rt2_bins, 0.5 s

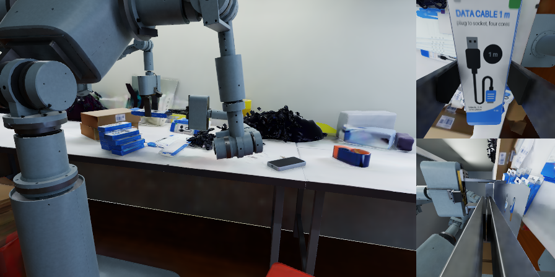R 413 -72 202, -1 100 4, 2 4 -100, 0. L 414 33 186, 0 0 -100, -100 -1 0, 62. Camera -647 -542 382, 93 26 -26, 27 -96 0

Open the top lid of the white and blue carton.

0 128 134 132 128 128 128 255 128 128 128 128 128 128 116
